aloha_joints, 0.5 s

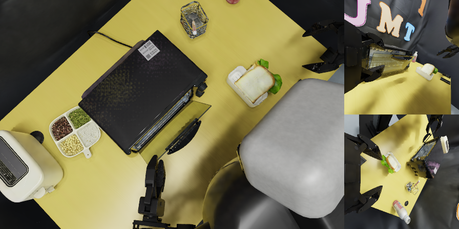R joints 40 -29 -47 -136 1 28 84, 265 -369 212, 39 51 -77, 85 -53 8, 92. L joints 75 32 13 -128 -64 -22 24, 186 184 170, 80 -56 -22, -32 -9 -94, 57. Camera 167 145 1001, 15 -8 -99, -48 -88 0
[1.310, 0.563, 0.230, -2.235, -1.124, -0.392, 0.425, 0.62, 0.694, -0.506, -0.822, -2.373, 0.021, 0.481, 1.467, 1.00]

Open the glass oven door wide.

[1.301, 0.544, 0.116, -2.096, -1.186, -0.413, 0.489, 0.44, 0.663, -0.900, -0.542, -2.326, 0.060, 0.366, 1.456, 1.00]
